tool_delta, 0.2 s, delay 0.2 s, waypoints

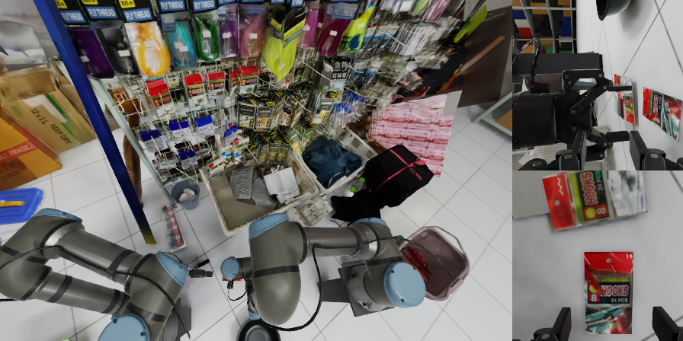R -29 1193 106, 3 100 0, -1 0 -100, 77. L -136 1135 98, 98 17 -1, -17 98 0, 44. Camera 1250, 7 84 54, 100 -8 0

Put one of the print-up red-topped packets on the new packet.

R502500484500500498501 L500500500500500500499
